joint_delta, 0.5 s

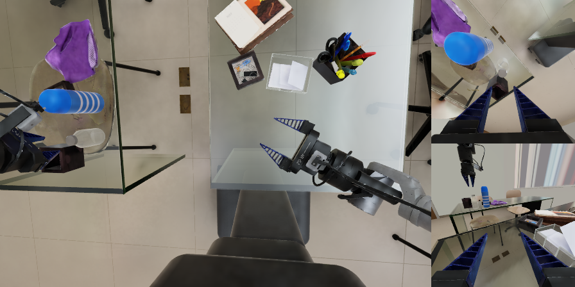R joints -19 -50 79 -85 -33 -47 -95, 245 -31 71, 47 88 1, 88 -47 -1, 75. L joints -42 119 -64 -105 110 58 131, 232 512 202, 0 0 -100, -67 -74 0, 50. Camera 306 -1 757, -13 17 -98, -3 -99 -16

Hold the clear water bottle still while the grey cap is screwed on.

R500500500500500500500501 L492518513498516520509501
